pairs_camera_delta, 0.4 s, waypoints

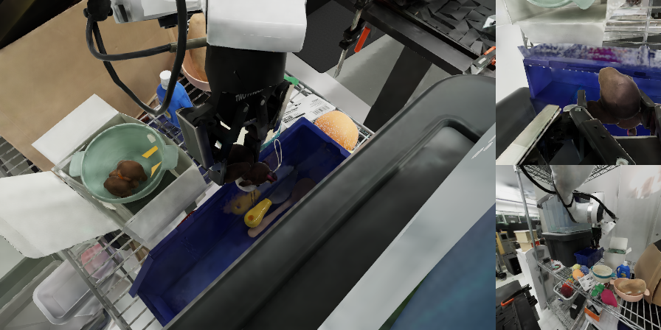R -16 0 397, -11 75 65, 69 -41 59, 47. Camera 546, -1 -45 -89

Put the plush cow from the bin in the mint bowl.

position x=-115 y=-37 z=+15 rotation rx=-3.8 ry=-6.6 rz=+22.0 grip=-40
